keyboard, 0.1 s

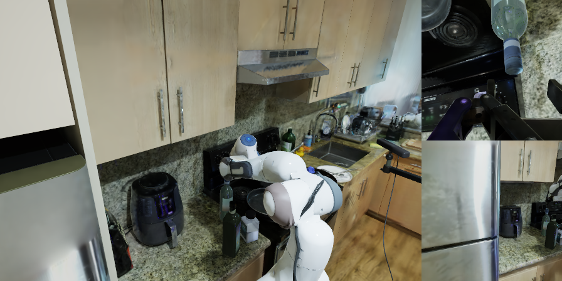R 108 657 1182, -15 78 61, -97 0 -23, 64. Camera 1019, 0 38 93, 100 0 0

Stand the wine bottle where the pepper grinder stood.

> a1 f4 w2 x1
